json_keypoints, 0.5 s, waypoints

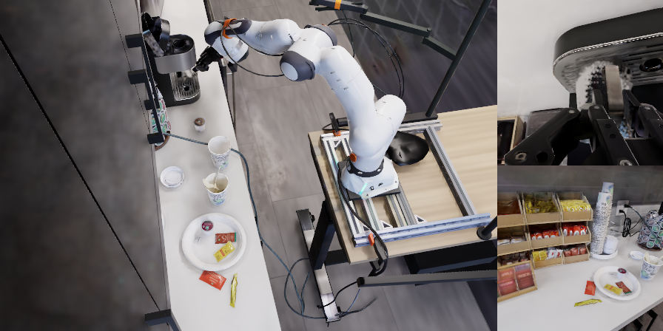R 562 -620 109, 68 -18 -71, 25 97 0, 26. Camera 563 839 1484, -9 -55 -83, -99 16 0
{"arm": {"points": [479.8, -598.4, 194.0, 555.8, -641.5, 108.7, 567.3, -597.5, 108.7]}}

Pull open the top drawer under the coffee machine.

{"arm": {"points": [480.6, -599.9, 194.1, 551.9, -660.7, 109.2, 572.6, -583.6, 108.9]}}
